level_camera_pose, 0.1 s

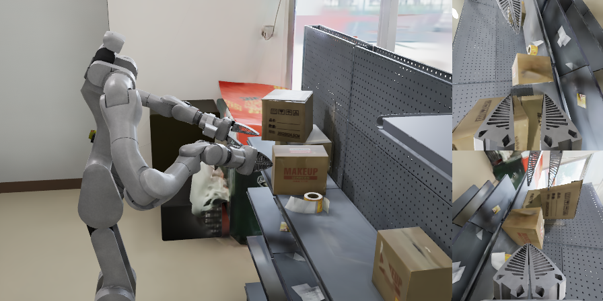R 161 705 1782, 68 37 63, 27 -93 25, 0. L 110 709 2036, 90 34 -27, -33 94 9, 79. Base. Camera 875, 0 34 94, 100 0 0
R540676695568537563527407525000 L528677759590534473467594509079 B500500500

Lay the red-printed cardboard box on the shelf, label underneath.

L528677759590534473467594509080 B510500500
